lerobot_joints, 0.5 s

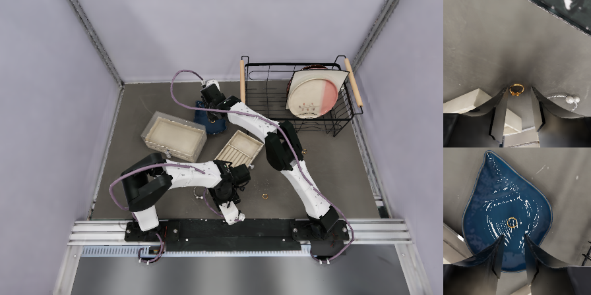R joints 42 143 128 -32 16 16, 486 80 77, 66 23 -72, 33 -95 0, 30. L joints -66 101 57 -46 5 90, 141 49 14, -9 -4 -100, -42 91 0, 37. Camera -160 18 946, 48 3 -88, 0 -100 -3
{"right_j1.pos": 41.7, "right_j2.pos": 142.7, "right_j3.pos": 128.0, "right_j4.pos": -32.4, "right_j5.pos": 16.0, "right_j6.pos": 16.1, "right_grip.pos": 34, "left_j1.pos": -65.8, "left_j2.pos": 101.0, "left_j3.pos": 57.3, "left_j4.pos": -46.2, "left_j5.pos": 4.8, "left_j6.pos": 89.7, "left_grip.pos": 41}

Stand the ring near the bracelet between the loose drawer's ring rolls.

{"right_j1.pos": 41.8, "right_j2.pos": 141.9, "right_j3.pos": 126.6, "right_j4.pos": -33.0, "right_j5.pos": 16.5, "right_j6.pos": 16.4, "right_grip.pos": 34, "left_j1.pos": -65.8, "left_j2.pos": 101.0, "left_j3.pos": 57.3, "left_j4.pos": -46.2, "left_j5.pos": 4.8, "left_j6.pos": 89.7, "left_grip.pos": 42}
